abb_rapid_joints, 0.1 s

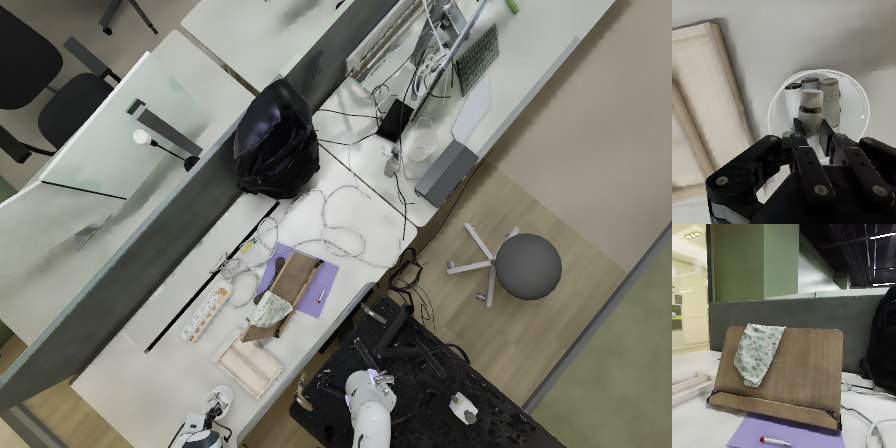R joints 33 32 13 -113 -13 145 68, 428 446 105, 2 1 -100, 23 97 1, 22. Camera 484 -412 1295, 4 -5 -100, -77 -64 0
MoveAbsJ [33.2,31.9,13.5,-112.8,-12.7,145.0,67.7], vmax, fine, tool0;
g_MoveTo 21.7;

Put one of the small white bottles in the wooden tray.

MoveAbsJ [28.3,27.8,14.3,-118.2,-11.6,145.5,59.7], vmax, fine, tool0;
g_MoveTo 0.0;
